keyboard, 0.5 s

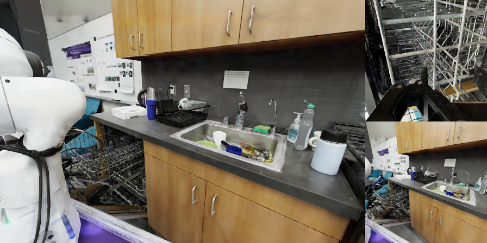R -608 509 745, 40 33 86, -19 94 -28, 64. Camera 319, 1 28 96, 100 -2 0

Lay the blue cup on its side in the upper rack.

> d8 r104 w10 k8 q1 l11 z24
